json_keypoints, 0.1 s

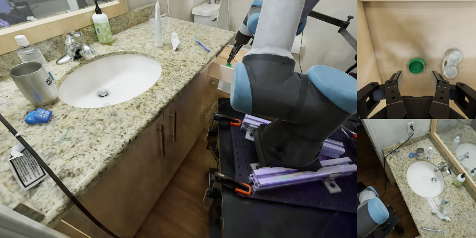R 104 -636 -92, 22 -9 -97, 39 92 0, 49. Camera 297 349 372, 7 -69 -72, -99 -13 4
{"arm": {"points": [78.0, -624.8, 24.3, 90.8, -667.5, -92.3, 117.8, -604.3, -92.3]}}

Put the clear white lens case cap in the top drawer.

{"arm": {"points": [87.8, -602.8, 89.7, 100.6, -644.4, -27.3, 127.6, -580.9, -26.5]}}
